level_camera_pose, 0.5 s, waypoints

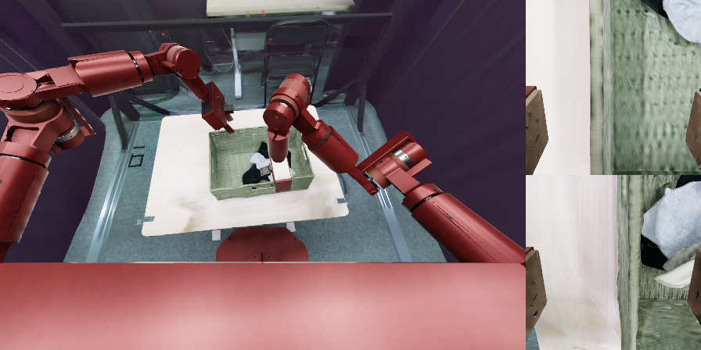R 53 538 248, 8 100 2, -14 0 99, 53. L -126 539 478, 36 93 5, 13 1 -99, 52. Base. Head 0 64. Camera 701, 0 90 44, 100 0 0
R513634312508600502486500599053 L468635370536593505513501401052 B500500500 E500500

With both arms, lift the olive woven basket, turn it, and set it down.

R513638314508600501487500599040 L469639372537593505513500401040
